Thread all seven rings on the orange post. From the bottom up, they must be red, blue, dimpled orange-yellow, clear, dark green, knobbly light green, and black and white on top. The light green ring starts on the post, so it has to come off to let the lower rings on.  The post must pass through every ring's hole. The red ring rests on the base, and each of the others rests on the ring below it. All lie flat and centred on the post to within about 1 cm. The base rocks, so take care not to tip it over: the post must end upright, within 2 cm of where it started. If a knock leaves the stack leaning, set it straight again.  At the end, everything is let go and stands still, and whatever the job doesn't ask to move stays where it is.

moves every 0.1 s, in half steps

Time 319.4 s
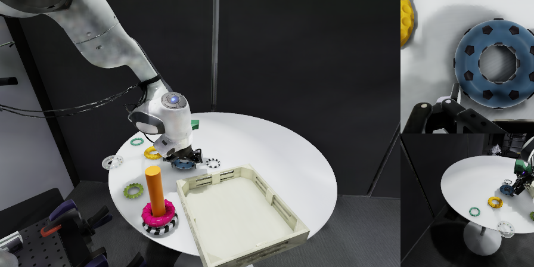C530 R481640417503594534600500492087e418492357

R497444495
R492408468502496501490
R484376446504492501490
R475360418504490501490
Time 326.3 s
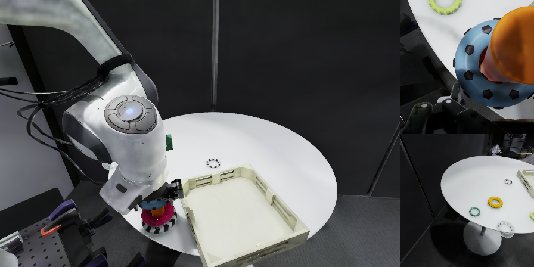C530 R467618348492593535598501519087e402465318

R513542498495496496490
R509532499495496496490
R506526500
R504524499
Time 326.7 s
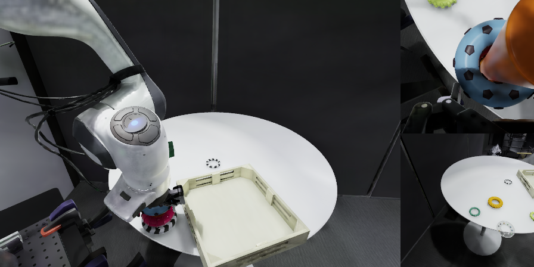C530 R468622348492593535598501520087e406467323

R504522499
R505522497
R502516494
R500512494
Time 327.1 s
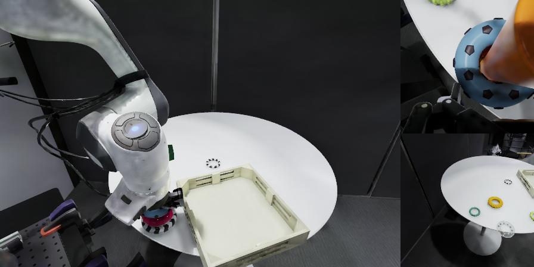C530 R468625348492593535598501520087e407468325

R500506494
R502504494
R501502496
R501502496
R501502496
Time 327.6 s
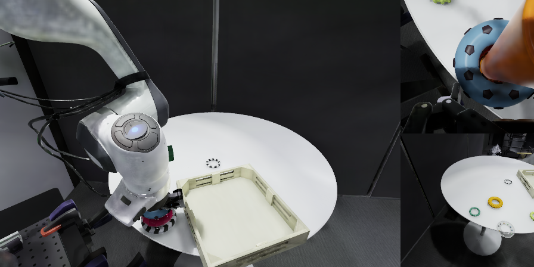C530 R468625348493594534598500520087e408468325

R501502496
hold
hold
hold
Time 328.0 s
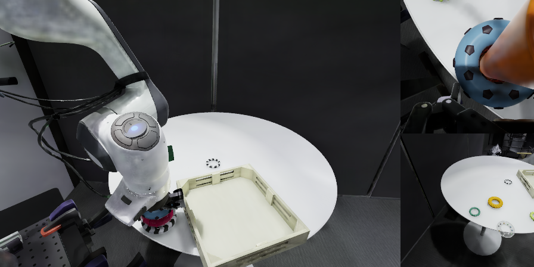C530 R468625348493594533598500521087e408469326

hold
hold
hold
hold
hold
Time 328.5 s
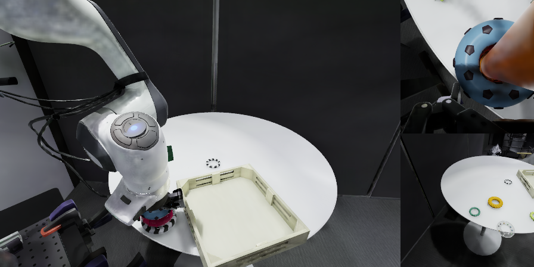C530 R468626348493594533598500521087e408469326

R501500498500502500514
hold
hold
hold
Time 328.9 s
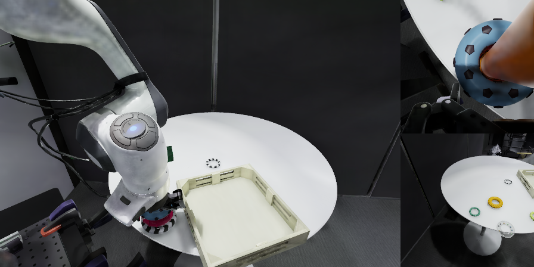C530 R468626347494594533598500520088e408469326

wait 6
R503496486
R505494472
R510486453
R511478441
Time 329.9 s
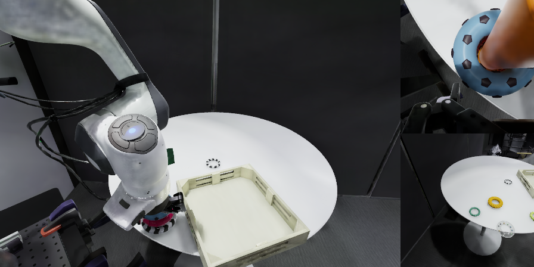C530 R469625343495595532598499519088e408468325

R537472460504494501500
R559466486506494502500
R571466509507494504500
R582472527507494504500
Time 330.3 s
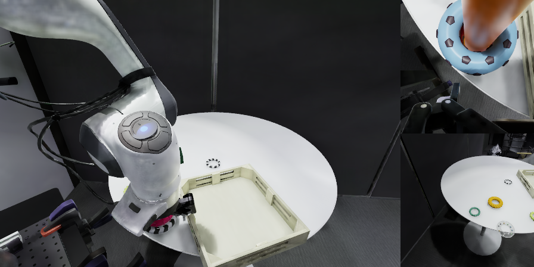C530 R477621341495594533598497521088e409468324

R585482537504494506500
R588494540502494507500
R565504526499496508500
R555508537499496510500
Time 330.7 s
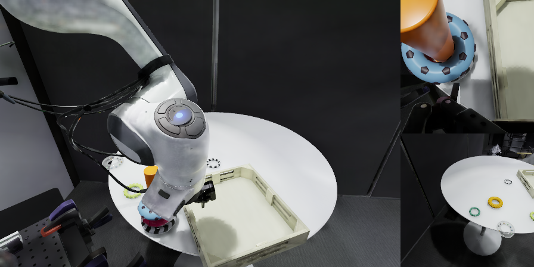C530 R488618347496593536597496523088e412471327

R548508552499494510500
R550504572499494510500
R539502585499494508500
R528504592499494508500
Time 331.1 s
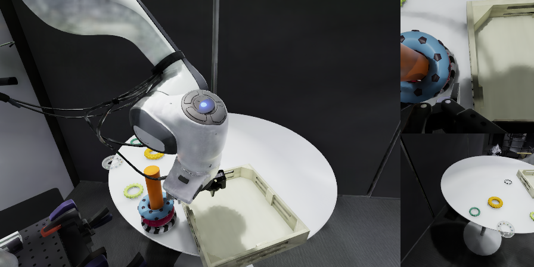C530 R494617357494593536597496525088e415473332

R514506596499492508500
R507506568499494508500
R498508569499496508500
R490508573499496508500
